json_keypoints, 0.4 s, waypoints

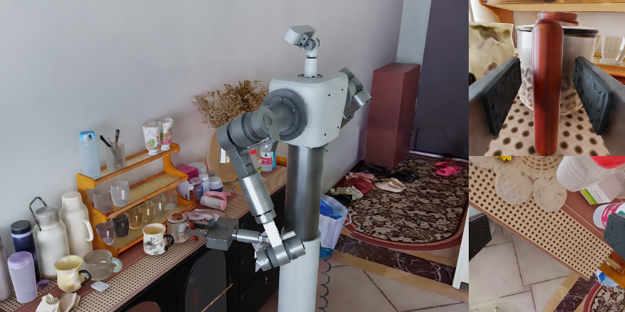R 401 -425 215, 26 2 -96, 62 -77 15, 94. L 346 276 63, 94 34 0, 34 -94 4, 41. Camera -710 1446 944, 55 -76 -34, -81 -59 0
{"right": {"points": [369.1, -428.0, 330.4, 365.2, -381.4, 206.1, 436.1, -468.9, 223.2]}, "left": {"points": [233.0, 234.5, 63.5, 356.2, 246.8, 64.5, 335.3, 304.2, 61.8]}}

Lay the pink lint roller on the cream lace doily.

{"right": {"points": [368.3, -429.8, 330.4, 364.2, -383.3, 206.1, 435.1, -470.9, 223.2]}, "left": {"points": [202.6, 224.3, 77.8, 326.0, 236.3, 78.8, 304.9, 294.3, 76.1]}}
